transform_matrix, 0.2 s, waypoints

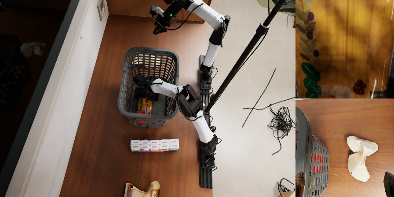R 361 -333 345, 58 15 -80, 3 -98 -17, 83. L 386 -40 45, 11 -17 -98, -99 -2 -11, 97. Camera 324 595 1235, 3 -47 -88, -99 -11 2
right matrix: 0.812 0.027 0.584 0.361 -0.078 -0.985 0.154 -0.333 0.579 -0.171 -0.797 0.345; gripper: 0.083
left matrix: -0.003 -0.994 0.108 0.386 -0.985 -0.015 -0.172 -0.040 0.173 -0.107 -0.979 0.045; gripper: 0.097

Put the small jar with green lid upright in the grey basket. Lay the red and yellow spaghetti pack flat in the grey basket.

right gripper: 0.084
left matrix: -0.005 -0.993 0.114 0.388 -0.985 -0.015 -0.171 -0.041 0.171 -0.113 -0.979 0.048
